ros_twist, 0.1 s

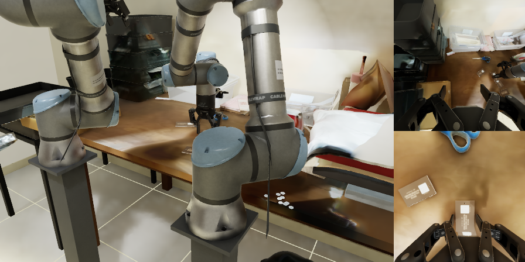R 449 -1 10, 0 0 -100, 16 -99 0, 60. L 378 360 419, 47 -2 -88, -3 -100 0, 88. Camera -543 -601 520, 77 50 -40, 54 -84 0

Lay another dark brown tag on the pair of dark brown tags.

right_twist: {linear: {x: 0.000, y: 0.000, z: 0.000}, angular: {x: 0.00, y: 0.00, z: 0.00}}
right_gripper: {position: 0.058}
left_twist: {linear: {x: 0.000, y: 0.000, z: 0.000}, angular: {x: 0.00, y: 0.00, z: 0.00}}
left_gripper: {position: 0.088}
